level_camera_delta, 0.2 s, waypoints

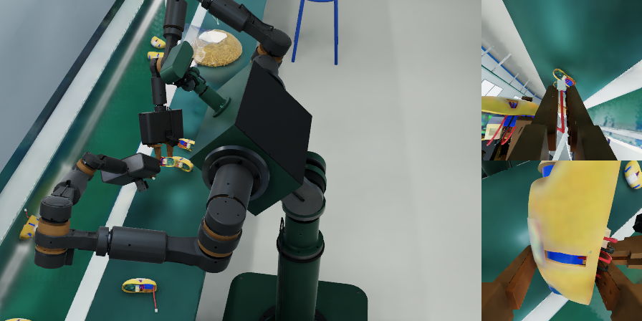R -226 1184 1537, 7 86 -50, -64 -34 -69, 36. L -265 1208 1496, 42 67 61, -88 46 10, 5. Base. Camera 1331, 0 61 79, 100 0 0

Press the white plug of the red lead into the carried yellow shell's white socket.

R499499502500503500493 L497492499498487491497 B500500500
